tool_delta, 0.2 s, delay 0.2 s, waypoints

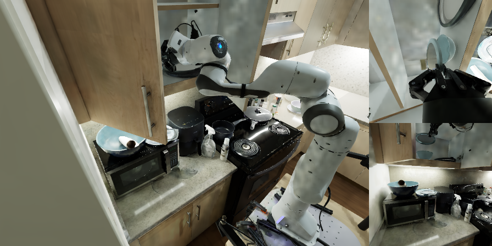R -112 234 843, -66 29 69, 19 96 -23, 14. Camera 1061, 0 58 81, 100 0 0

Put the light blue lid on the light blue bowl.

R511513509495504499486
